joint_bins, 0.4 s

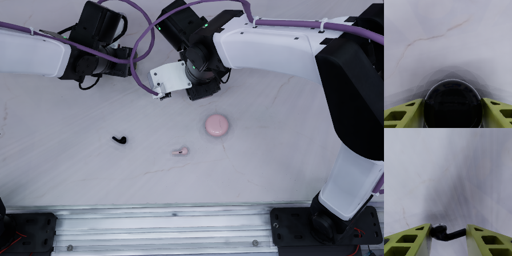R joints 42 103 66 -35 9 -66, 303 -69 50, 32 8 -94, 90 28 33, 31. L joints -31 109 54 0 -10 -14, 390 111 16, 57 -12 -81, -21 -98 0, 50. Camera -98 -51 706, 41 -1 -91, -2 -100 0

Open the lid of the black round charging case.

131 144 142 113 145 82 74 128 128 128 128 128 128 23
